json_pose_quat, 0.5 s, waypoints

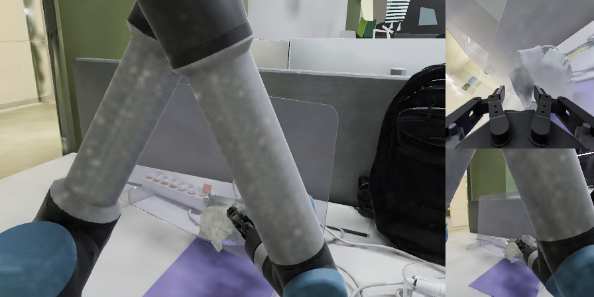R 459 -100 124, 70 71 -4, 43 -47 -77, 51. Camera -283 -409 555, 86 41 -31, 43 -90 0
{"arm": {"position": [0.459, -0.100, 0.124], "rotation": [0.512, -0.720, 0.030, -0.467], "gripper": 0.051}}

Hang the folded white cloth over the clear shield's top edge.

{"arm": {"position": [0.457, -0.098, 0.117], "rotation": [0.508, -0.717, 0.001, -0.478], "gripper": 0.056}}
